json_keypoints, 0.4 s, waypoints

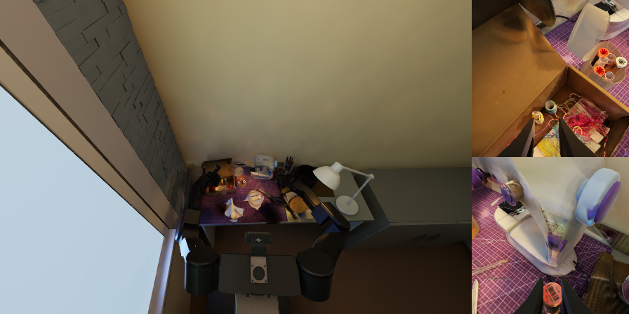R 624 -192 110, 71 56 -44, 62 -78 1, 15. L 601 209 123, 60 -47 -65, -62 -79 -1, 21. Camera -95 61 1216, 63 3 -78, 3 -100 -2
{"right": {"points": [538.9, -258.4, 162.1, 612.9, -177.9, 109.5, 634.9, -205.5, 110.1]}, "left": {"points": [528.6, 265.4, 200.7, 588.2, 193.3, 122.8, 613.5, 225.7, 123.1]}}

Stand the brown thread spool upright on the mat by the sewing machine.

{"right": {"points": [538.4, -245.7, 121.7, 611.0, -164.8, 68.3, 631.7, -189.8, 68.4]}, "left": {"points": [528.5, 265.4, 200.6, 588.2, 193.2, 122.8, 613.6, 225.7, 123.1]}}
